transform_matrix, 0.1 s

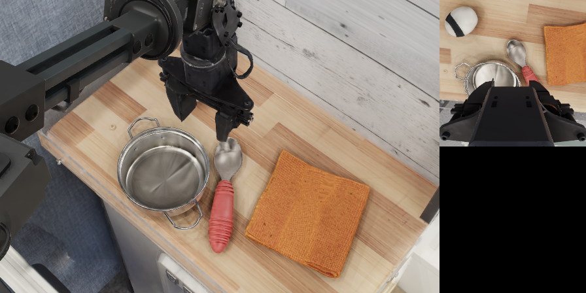R 283 68 108, 2 -2 -100, 13 -99 3, 43. Camera 35 -168 595, 40 35 -84, 66 -75 0
matrix: 0.992 0.127 0.020 0.283 0.127 -0.992 -0.024 0.068 0.017 0.026 -1.000 0.108; gripper: 0.043

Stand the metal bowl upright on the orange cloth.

matrix: 0.935 0.356 0.002 0.242 0.356 -0.935 -0.004 0.109 0.001 0.004 -1.000 0.091; gripper: 0.032
